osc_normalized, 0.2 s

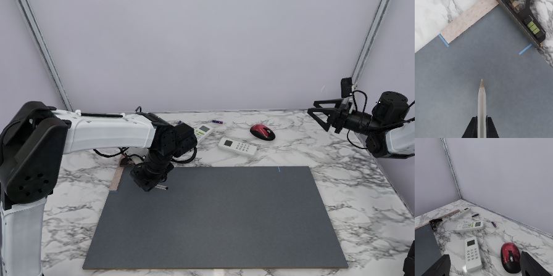R 453 -301 211, 60 80 1, 79 -59 -19, 67. L 309 200 74, 29 36 -89, 77 -64 0, 7. Camera -186 36 656, 76 -2 -65, -3 -100 -1

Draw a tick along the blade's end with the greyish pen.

[0.000, 0.000, 0.000, 0.000, 0.000, 0.000, -0.44, 0.015, -0.063, -0.064, 0.147, -0.140, -0.064, 1.00]
